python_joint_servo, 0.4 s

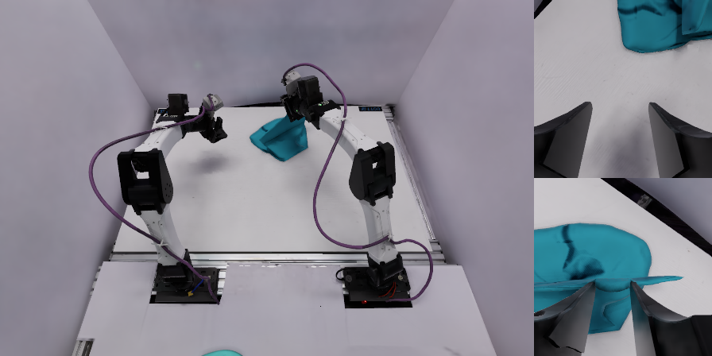R joints 23 132 121 -21 -1 -13, 592 -59 174, 77 34 -53, 50 -84 19, 37. L joints 2 117 93 -21 43 36, 526 222 142, 54 -67 -51, -79 -62 -2, 61. Camera -123 25 859, 51 2 -86, 0 -100 -2
right.servo_j([0.401, 2.303, 2.113, -0.373, -0.011, -0.219])
right.gripper.move(0.037)
left.servo_j([0.034, 2.051, 1.625, -0.363, 0.757, 0.624])
left.gripper.move(0.061)

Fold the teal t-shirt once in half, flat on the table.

right.servo_j([0.401, 2.307, 2.113, -0.380, -0.010, -0.226])
right.gripper.move(0.000)
left.servo_j([0.033, 2.060, 1.629, -0.364, 0.751, 0.624])
